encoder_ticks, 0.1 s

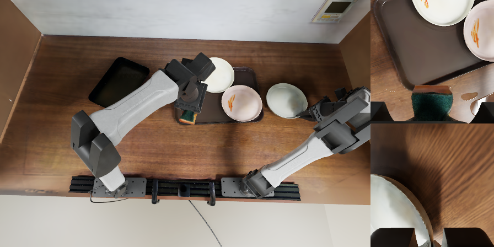R joints -52 132 100 -56 -26 4, 302 -517 23, 35 24 -90, -75 -50 -43, 6. L joints -45 103 94 -63 -4 -27, 257 -22 173, 27 -17 -95, -31 -95 8, 40. Camera -31 1 808, 35 -1 -94, 0 -100 1
1451,3554,3188,1405,1757,2089,6,1537,3223,3122,1333,1999,1737,40

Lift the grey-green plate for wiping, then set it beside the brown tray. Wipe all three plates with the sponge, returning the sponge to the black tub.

1451,3555,3183,1408,1751,2090,24,1537,3223,3122,1333,1999,1737,36
